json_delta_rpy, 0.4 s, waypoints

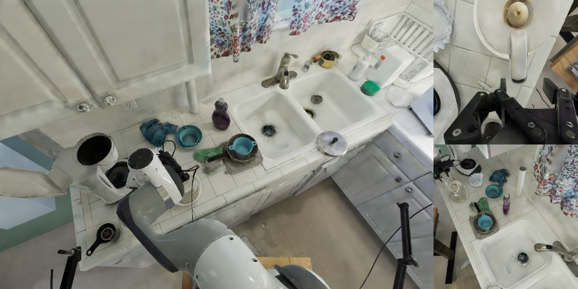R 318 356 356, 0 3 -100, -73 -68 -2, 55. Camera 67 134 1205, 51 2 -86, 2 -100 -1

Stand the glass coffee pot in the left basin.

{"arm": {"position": {"x": 18.3, "y": -11.6, "z": 8.0}, "rotation": {"roll": -1.9, "pitch": -0.8, "yaw": 3.5}, "grip": 0.67}}
